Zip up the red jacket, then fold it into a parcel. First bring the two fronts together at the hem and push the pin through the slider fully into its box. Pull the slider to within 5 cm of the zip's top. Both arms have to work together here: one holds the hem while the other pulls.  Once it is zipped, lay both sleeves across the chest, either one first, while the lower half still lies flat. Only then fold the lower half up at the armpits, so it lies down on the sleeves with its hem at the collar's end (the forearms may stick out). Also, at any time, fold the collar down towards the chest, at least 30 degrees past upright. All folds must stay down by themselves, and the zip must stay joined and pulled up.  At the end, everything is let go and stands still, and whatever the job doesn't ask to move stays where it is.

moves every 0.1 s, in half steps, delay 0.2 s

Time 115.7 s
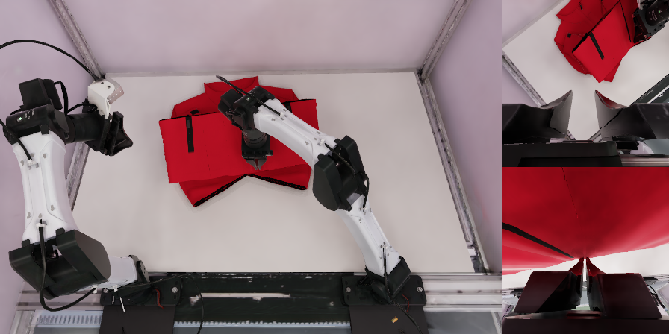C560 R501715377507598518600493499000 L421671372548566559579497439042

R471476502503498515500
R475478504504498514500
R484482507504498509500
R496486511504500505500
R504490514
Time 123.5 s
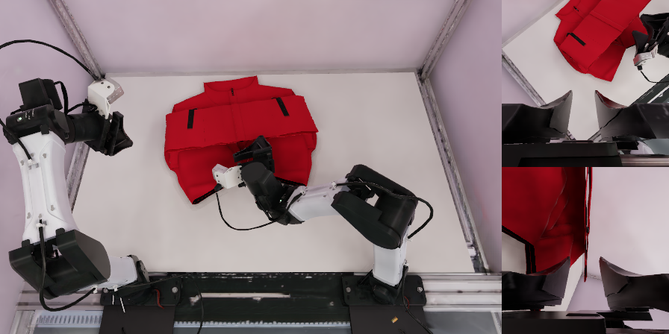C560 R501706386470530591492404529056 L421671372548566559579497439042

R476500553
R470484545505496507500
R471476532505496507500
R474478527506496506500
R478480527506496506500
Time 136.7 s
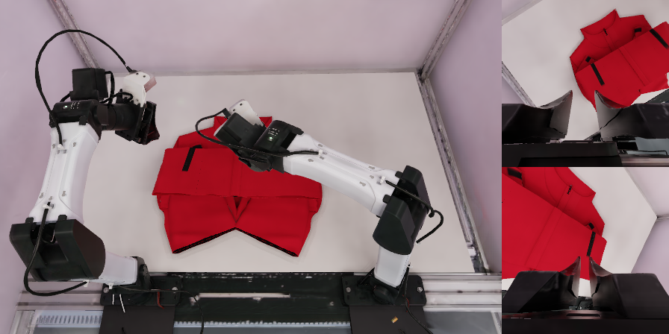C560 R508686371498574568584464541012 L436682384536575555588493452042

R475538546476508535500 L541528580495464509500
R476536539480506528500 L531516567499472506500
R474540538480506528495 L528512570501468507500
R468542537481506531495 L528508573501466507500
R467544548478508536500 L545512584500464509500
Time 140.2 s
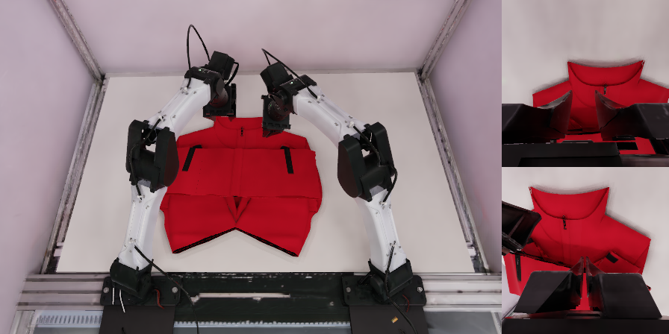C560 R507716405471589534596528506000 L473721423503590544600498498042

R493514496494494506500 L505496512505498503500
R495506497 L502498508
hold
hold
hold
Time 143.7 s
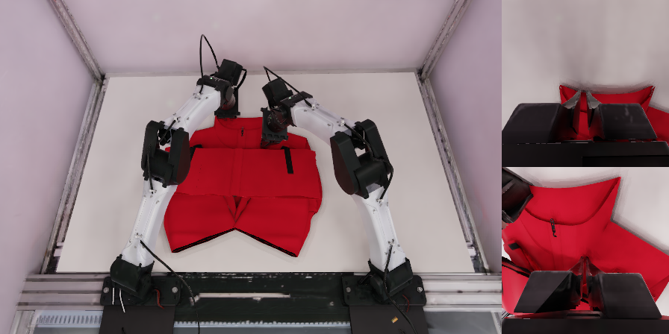C560 R505731405466588532594533508000 L477734433501587550600499500008

R504516493 L498504492
R504516493 L498504492
R506516494 L498504492
R506516494 L498504492
R506516494 L500502496
R507516495496500495500 L502502496
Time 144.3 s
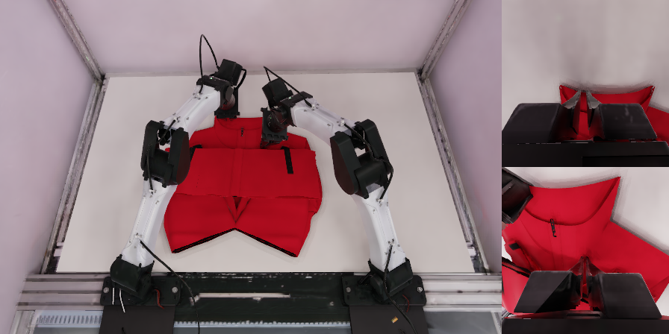C560 R505731405465588532594534508000 L476734433500587549600500500008

R507516495497500494500 L504502497
R509514496497500494500 L505504498
R509514496497500494500 L504502500
R509514496497500494500 L504502500
R509514496497500494500
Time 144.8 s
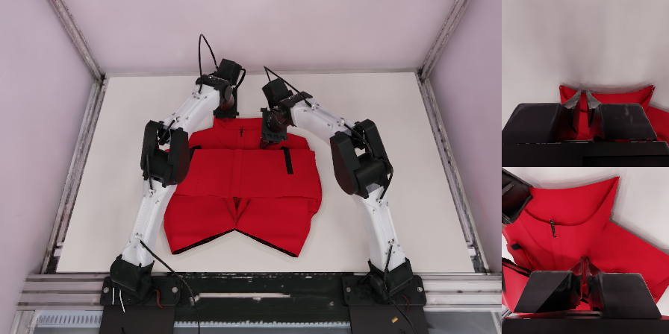C560 R505731405465588532594534508000 L476734433500588548600500500008

R509514496497500494500
R509514496497500494500
R509514496498500495500
R509514496497500494500 L500500500507500499493
R509514496497500494500 L502496501512500500494
R509514496497500494500 L500494500522500501494
R509514496497500494500 L499490502530500500493
R509514496497500494500 L501486503538498501493
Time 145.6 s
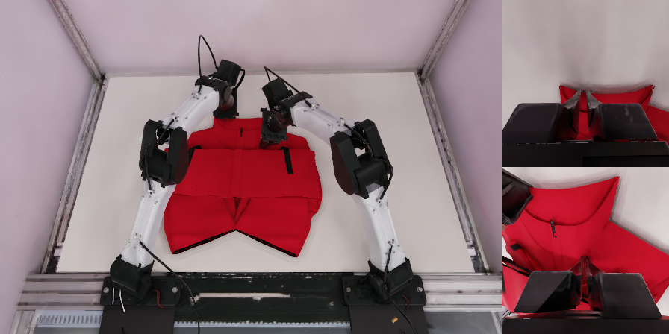C560 R505731405465588532594534508000 L476734433502586550600499499008

R509514496497500494500 L502484505546498500493
R509514496497500494500 L503482504550496500493
R509514496497500494500 L503482504555496500493
R509514496497500494500 L501480503555496500493
R509514496497500494500 L501482503556496501493
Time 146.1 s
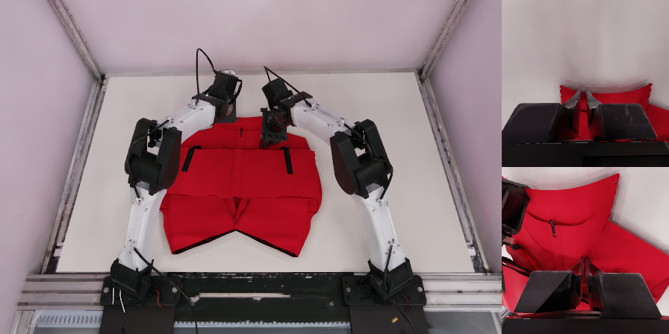C560 R505731405465588532594535508000 L476731432503571570600498498008

R509514496497500494500 L500486504543496501493
R509514496497500494500 L501492507530496500493
R509514496497500494500 L501496507519496499493
R509514496497500494500 L501496507514494499493
R510514494497500494500 L500496504513494498493
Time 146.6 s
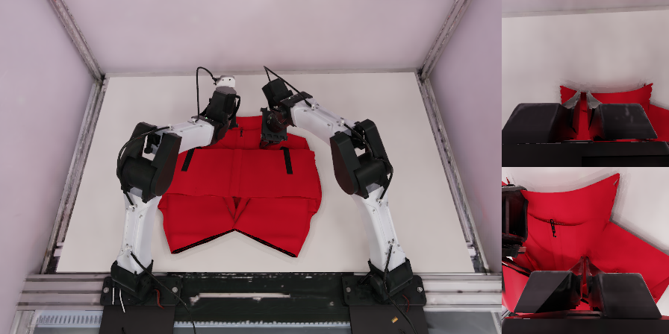C560 R505731405465588532593535508000 L476730431504557582600499496008

R510514494497500494500 L500496504510494499493
R510514494497500494500 L500496504510494499493
R510514494497500494500 L500496504507494499493
R510514494497500494500 L500494504505496498493
R510514494497500494500 L500496504
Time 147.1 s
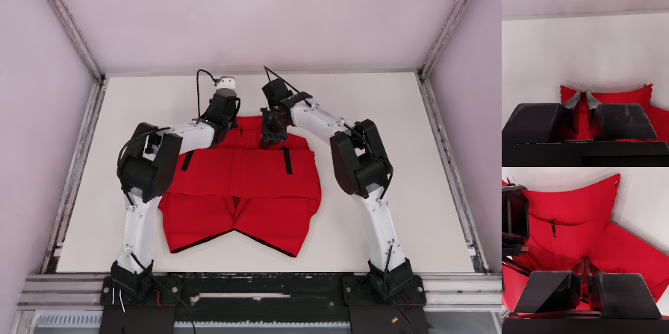C560 R505731405465588532593535508000 L476730431503554584600499497008

R510514494497500494500 L500496504
R510514494497500494500 L500496504
R510514494497500494500 L500496504
R510514494497500494500 L500496504504498497508
R510514494497500494500 L500496504
R510514494497500494500 L499492502
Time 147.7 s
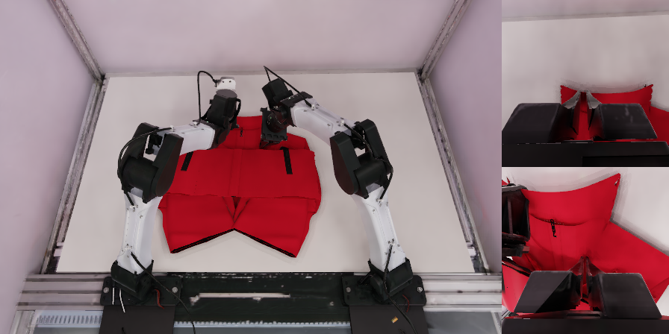C560 R505731405465588532593535508000 L476730431502553585600500498008

R510514494497500494500 L500488500
R510514494497500494500 L498484495
R510514494497500494500 L499478490
R510514494497500494500 L500474484
R510514494497500494500 L499468477
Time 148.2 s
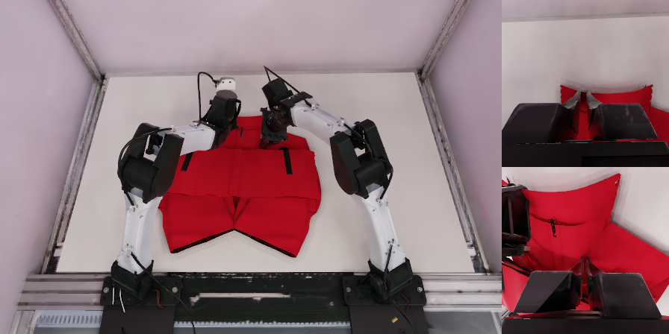C560 R505731405465588532593535508000 L476730431502552585600499498008

R510514494497500494500 L500466470
R510514494497500494500 L500464468
R512514495498502492500 L505464471
R512514495498502492500 L508464473
R514514496498502492500 L511464472
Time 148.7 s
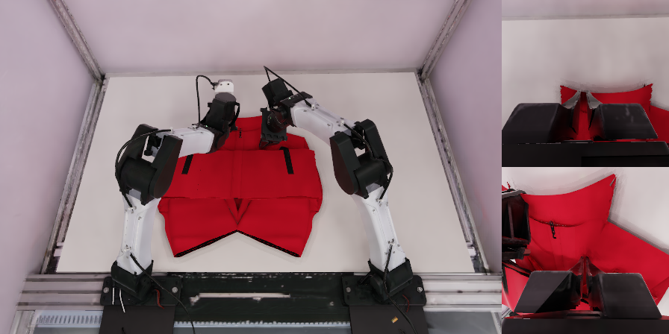C560 R504731405464588531593535508000 L474729429500551586600500501008

R511514497498502492500 L514464471496504498500
R513514498498502492500 L514464471496506498508
R513514498498502492500 L515466469496506498500
R513514498498502492500 L515470472496506498500
R513514498498502492500 L515472476495506497500
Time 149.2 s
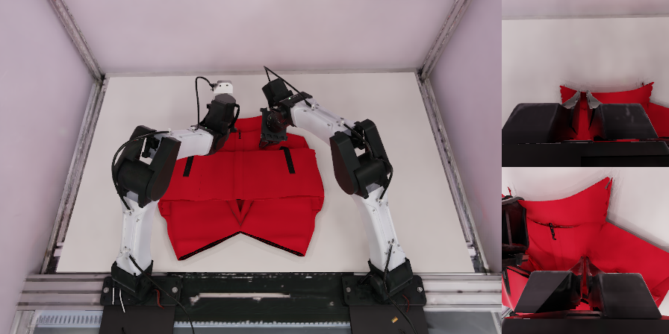C560 R504731405464588531593535508000 L474728427498551586600500502008

R513514498498502492500 L515476481496506495500
R513514498498502492500 L514478483496508495500
R513514498498502492500 L514478483496508495500
R513514498498502492500 L514478483496508495500
R513514498498502492500 L515480485496508495500
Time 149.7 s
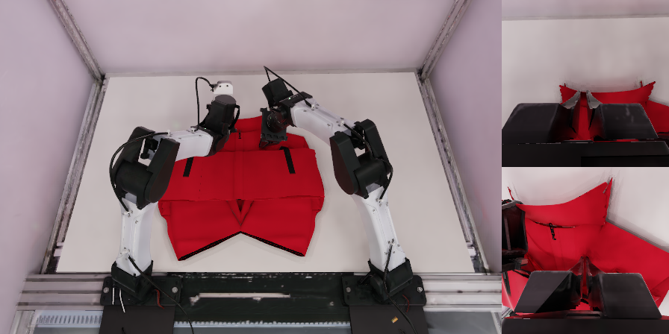C560 R504731405464588531593535508000 L474727426498551586600501502008

R513514498498502492500 L514484492497506496500
R513514498498502492500 L512488500
R513514498498502492500 L511490504
R513514498498502492500 L511490506
R513514498498502492500 L511490506
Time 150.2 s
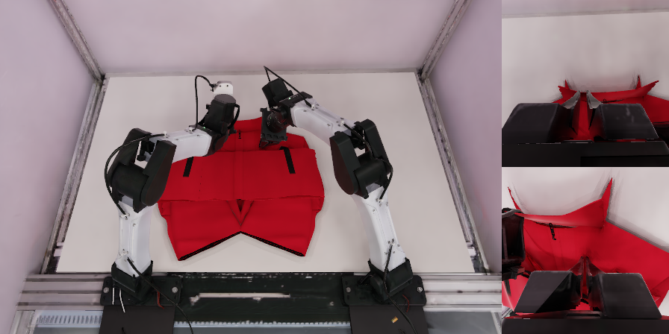C560 R504731405464588531593535508000 L474725423499554584600502500009

R513514498498502492500 L511490506
R513514498498502492500 L511490506
R513514498498502492500 L511492506
R513514498498502492500 L511492506
R513514498498502492500 L511492506
R513514498498502492500 L511492506
R513514498498502492500 L509492505
R513514498498502492500 L509492505504502497514
R514514496498502492500 L509492505504502497514
R513514498498502492500 L506492506504500497511
R513514498498502492500 L496492507
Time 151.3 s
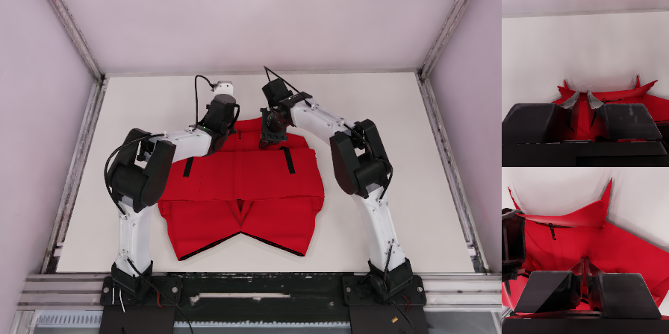C560 R504731405464588531593535508000 L475725423501554584600500498022

R513514498498502492500 L496492507
R513514498498502492500 L496492507
R513514498498502492500 L496492507
R513514498498502492500 L496492507
R513514498498502492500 L496480491493498501500
R513514498498502492500 L496466475481498501500
R513514498498502492500 L496448470472498501500
R514514496498502492500 L494434469468498500500
R512514495498502492500 L493444492467500502500
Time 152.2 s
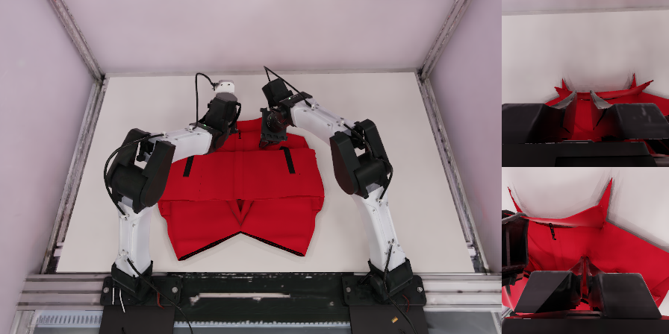C560 R504731405464588531593535508000 L476722422501558582600499499023

R512514495498502492500 L478476506461498508500
R512514495498502492500 L465526522455496516500
R514514496498502492500 L456572535448496519500
R512514495498502492500 L443620533442494523500
R514514496498502492500 L436636524439494524500
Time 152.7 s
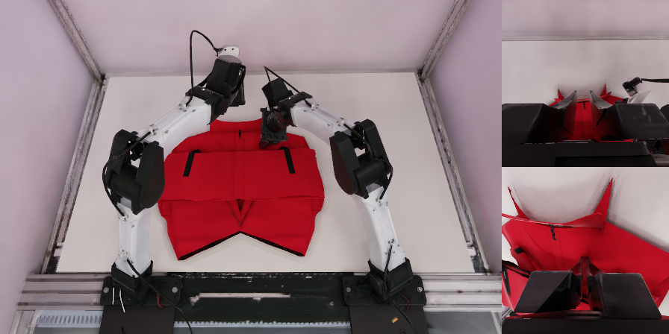C560 R504731405464588531593535508000 L485699432511559580599490494023

R512514495498502492500 L438642500445494522500
R512514495498502492500 L444640481450496520500
R514514496498502492500 L448642467453496520500
R514514496498502492500 L450638470456496517500
R512514495498502492500 L451612477466494516500
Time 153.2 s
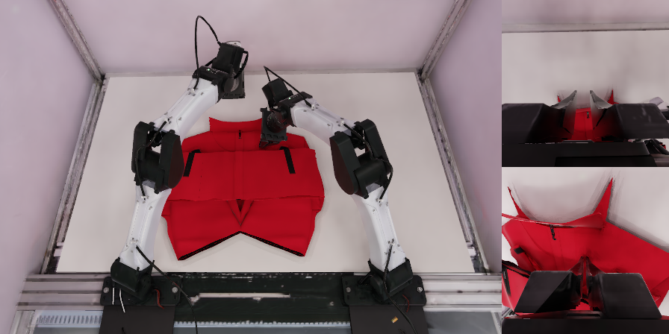C560 R504731405464588531593535508000 L483713438507574567600494496023

R512514495498502492500 L446590477472494514500
R512514495498502492500 L445564458474494513500
R514514496498502492500 L447550443477494513500
R514514496498502492500 L446550424474494513500
R514514496498502492500 L449528422479494513500
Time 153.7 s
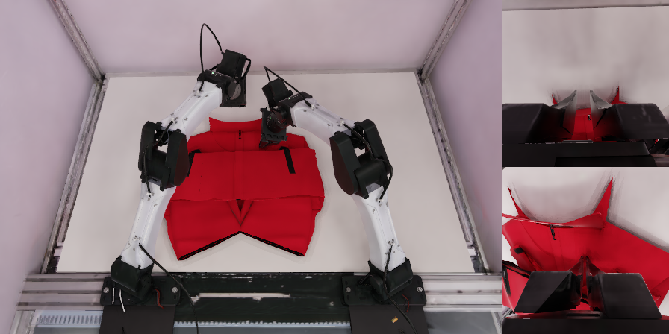C560 R504731405464588531593535508000 L483723435507580559600495496023

R514514496498502492500 L457504449488494509500
R512514495498502492500 L461500455493494508500
R512514495498502492500 L466512454493494508500
R512514495498502492500 L465528447491496511500
R514514496498502492500 L468528455491496511500
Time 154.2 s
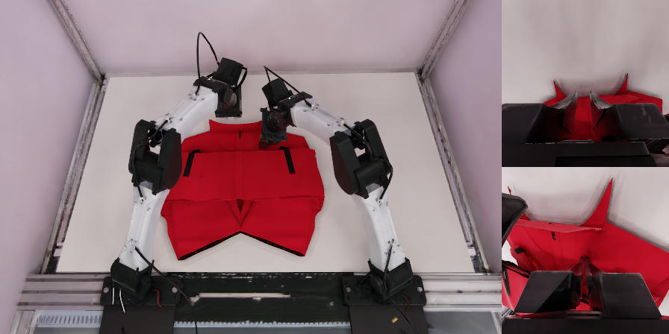C560 R504731405464588531593535508000 L479723426506583555600495498023

R512514495498502492500 L468526462491496511500
R512514495498502492500 L466524466493496512500
R514514496498502492500 L463524464493494512500
R512514495498502492500 L462524461492496514500
R514514496498502492500 L464524462492496514500
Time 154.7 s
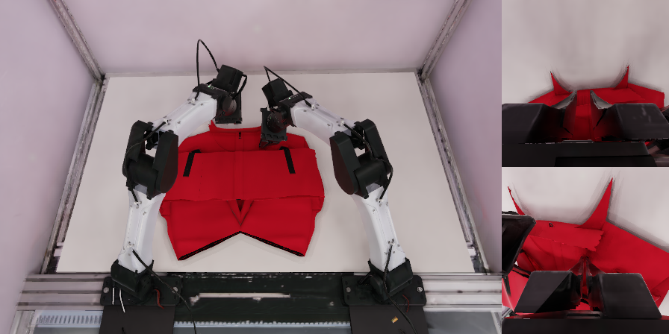C560 R504731405464588531593535508000 L480724422507583555600494497023

R512514495498502492500 L462522465494494515500
R514514496498502492500 L460524469494494515500
R512514495498502492500 L459524475492494514500
R512514495498502492500 L459522480492494514500
R512514495498502492500 L458524481491494516500
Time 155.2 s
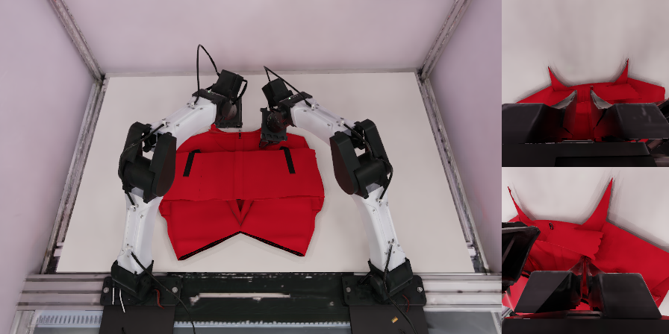C560 R504731405464588531593535508000 L481724419508582556600493496023

R514514496498502492500 L456524480491494516500
R514514496498502492500 L457524479491494516500
R514514496498502492500 L459522480492494514500
R512514495498502492500 L467516486493496512500
R514514496498502492500 L475508491495496509500
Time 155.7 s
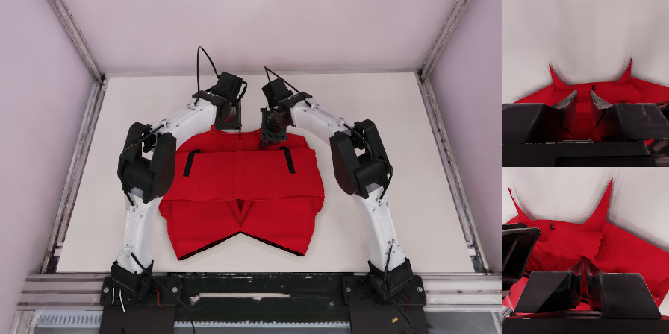C560 R504731405464588531593535508000 L479726417505583555600496498023

R512514495498502492500 L487502495497498505500
R512514495498502492500 L490502497
R514514496498502492500 L496500500
R514514496498502492500
R514514496498502492500
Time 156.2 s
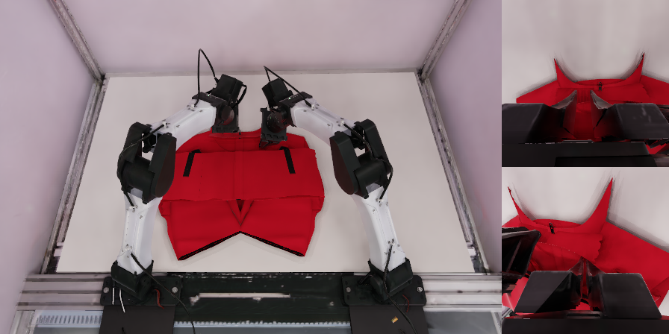C560 R504731405464588531593535508000 L477727416501584554600500499023

R512514495498502492500
R514514496498502492500
R512514495498502492500
R512514495498502492500
R514514496498502492500
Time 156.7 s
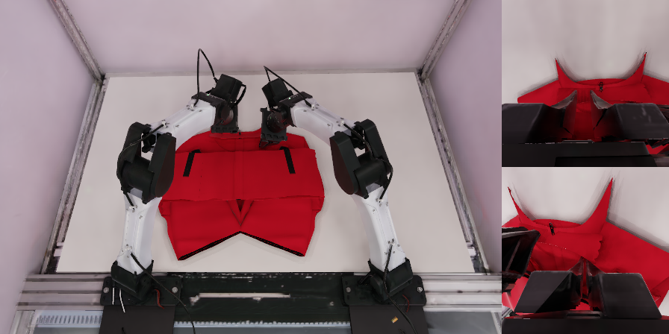C560 R504731405464588531593535508000 L476727416500585553600500499023

R513480501504502493500 L502452501
R511444504511502492500 L502406501
R511410509516502493500 L499362493
R511376513520502493500 L497334485505502496500
R511378513519502494500 L485358457504506497511
R502380517520500502500 L478396436502508501511
R491382520523498508500 L475432425499512502508
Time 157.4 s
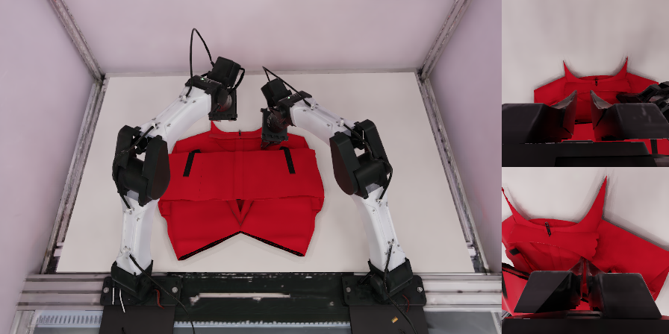C560 R507730404471591531596529506000 L476705416502582557600498499025

R486384522524496511500 L484476441494510503500
R510376524532488508514 L488486443495510502510
R534366526539482508506 L491486442496512500510
R557362525545476505505 L485478428497514501508
R548380524540482506500 L493472446501512498500
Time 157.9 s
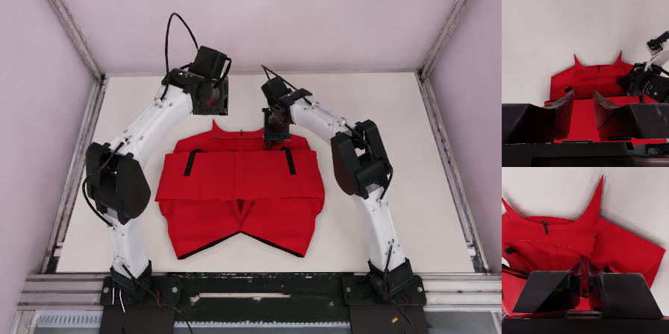C560 R509727403472591532596526510009 L470693404503581558600500495042

R552394533542480507500 L495462447504512497510
R554406534543478505505 L493468446502512496510
R564410524542474503505 L489476432498514499507
R546406525540478506505 L495486447496512498500
R543394530544476508500 L496478445496514498510
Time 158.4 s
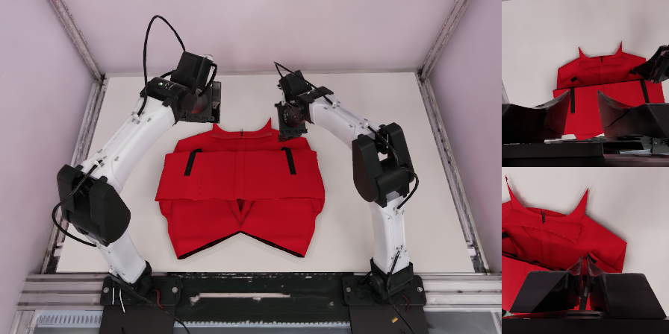C560 R522720403473588539595519523004 L465682393506578562600499491053

R541394529546472507500 L497478443496514498510
R554398523547470505500 L493478430496516500507
R542406523542476507500 L497488443496514500500
R536408522542474507509 L498482442497514501510
R527414517545470506509 L501482441496514500510
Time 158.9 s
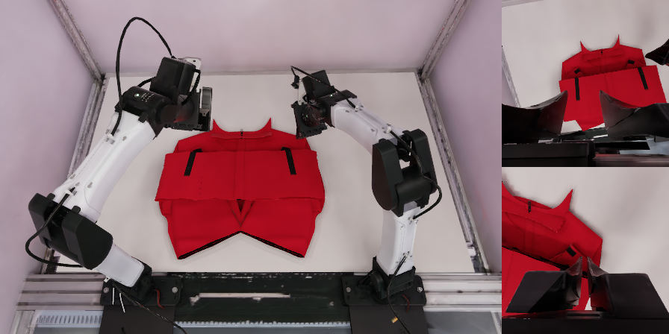C560 R535715403471584546592512536005 L460672383510575565599499486062

R532420508545466505506 L496482432495516502507
R525422512540474506500 L502490446493514501500
R520416518544474508510 L501486444495516502510
R514418517546470507510 L501484441495516502510
R519426506545466505507 L500476434495518502508
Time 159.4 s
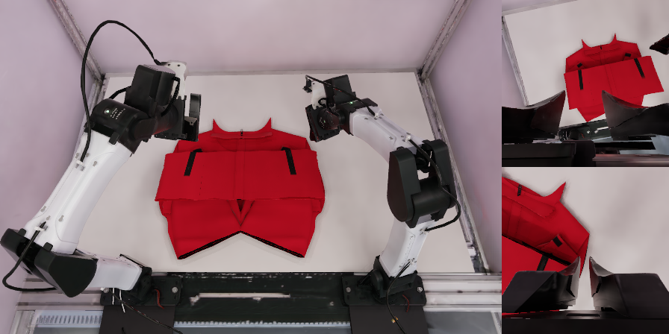C560 R543713402467579551587505549017 L455664372512572568599499483075

R513426509543472505500 L504480447496516500500
R519424511548468504511 L510490469496512498500
R525426505554460502511 L520500493494510499500
R540430494557454500517 L525508505494510499500
R545428493563450498510 L526508507494508499500
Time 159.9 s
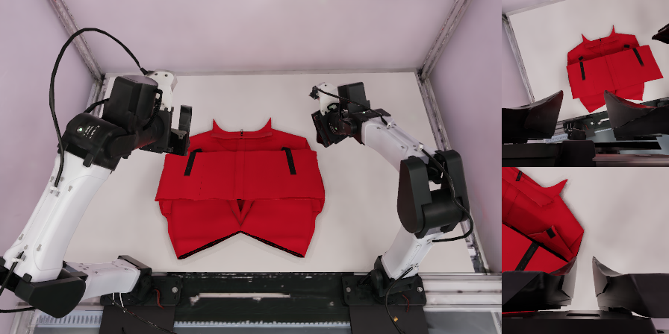C560 R550713399461574554579496562034 L452659363514572568598500479082

R539424496565448497517 L526506510495508497500
R533426493566444496511 L523506508496506498500
R522430489566442496518 L515502506
R515434485567442494511 L508498502
R500438479567442494511 L504494502
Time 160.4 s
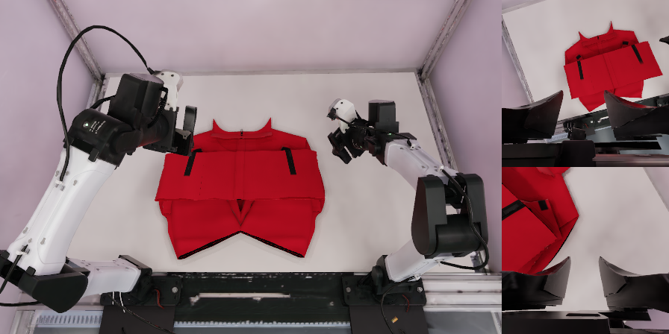C560 R562714393452565559562478575057 L455661364516574565597500476082

R491440479569442495500 L501496503
R480442478570444493506
R475442475570444493500
R468444471570446493505
R465446469571446496500
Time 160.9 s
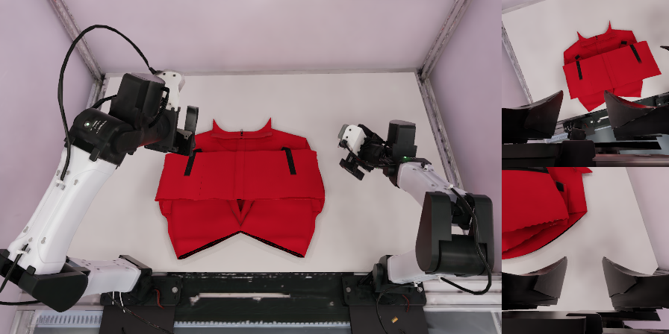C560 R565716385439555558538456582071 L455661363517574565597500475082

R464450466571446496505
R462452465569446495500
R463450468567450494505
R464448471564454496500
R468448475558460498500
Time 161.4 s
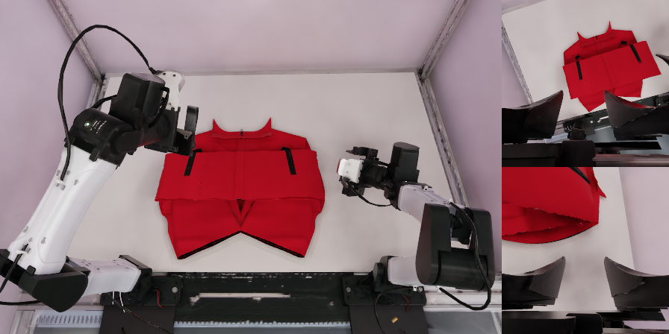C560 R561718376427544552514435575077 L455660364517574565597500475082

R475446486547468501500
R479448488543472501500
R481450489537476502500
R481456485535476503500
R482460483535476503500
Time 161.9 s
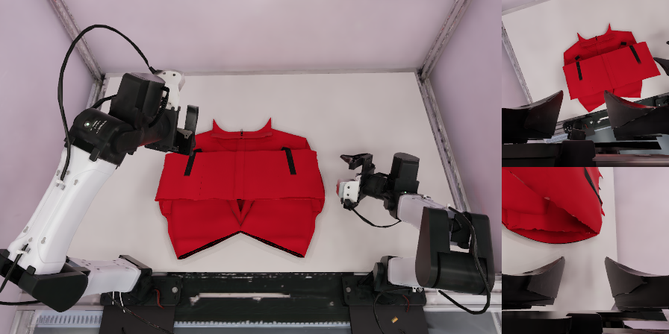C560 R558718372421538548501422563079 L455660364517574566597499475082

R482460483535478503500
R483464481532478504500
R483462486527482506500
R488458493524484506500
R489460496519488506500
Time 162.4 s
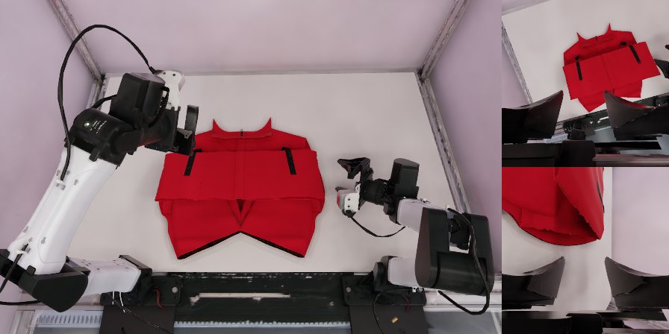C560 R556718369418536545494417555079 L455660364517574566597499475082

R490460497517490507500
R490462497514490508500
R490462497513490509500
R490466497511492509500
R492474498508494507500
